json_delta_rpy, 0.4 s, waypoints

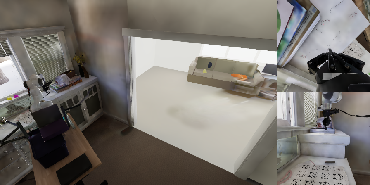R 538 -147 271, 0 0 -100, -80 59 0, 1. Camera -2008 -5 1477, 63 -58 -52, -68 -73 0

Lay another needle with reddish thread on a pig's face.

{"arm": {"position": {"x": -63.4, "y": 135.1, "z": -21.1}, "rotation": {"roll": -0.2, "pitch": 0.3, "yaw": 0.2}, "grip": 0.00}}
